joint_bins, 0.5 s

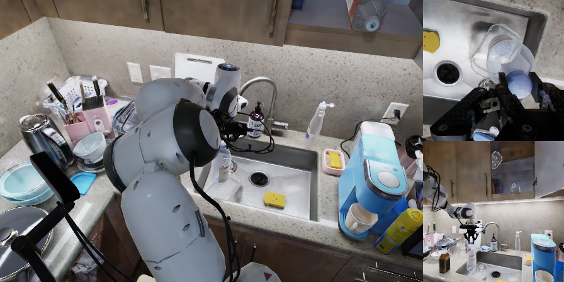R joints 61 39 -52 -101 38 122 -21, 622 194 213, 0 2 -100, -28 96 2, 31. Camera -107 -10 977, 67 23 -70, 33 -95 0

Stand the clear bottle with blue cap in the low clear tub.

120 137 134 135 133 129 124 0
